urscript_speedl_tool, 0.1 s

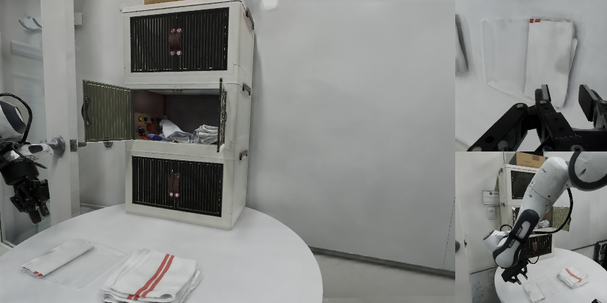R -518 283 607, 48 87 -14, -83 50 23, 37. Camera 393, 1 12 99, 100 -4 0

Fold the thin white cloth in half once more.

halt
